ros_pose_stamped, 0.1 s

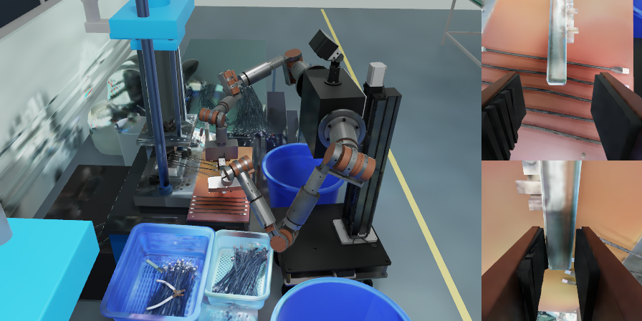R 419 -36 96, 1 -21 -98, 100 2 1, 17. L 415 157 113, 1 -65 -76, -100 -2 0, 39. Camera 492 1561 1219, -8 -82 -56, -99 10 0
right_pose: {position: {x: 0.4194, y: -0.0364, z: 0.0964}, orientation: {x: 0.698, y: 0.708, z: -0.072, w: 0.078}}
right_gripper: {position: 0.0170}
left_pose: {position: {x: 0.4152, y: 0.1572, z: 0.1126}, orientation: {x: 0.668, y: -0.659, z: 0.247, w: 0.242}}
left_gripper: {position: 0.0395}

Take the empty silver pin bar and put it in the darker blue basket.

right_gripper: {position: 0.0000}
left_pose: {position: {x: 0.4162, y: 0.1331, z: 0.0957}, orientation: {x: 0.669, y: -0.659, z: 0.246, w: 0.242}}
left_gripper: {position: 0.0401}
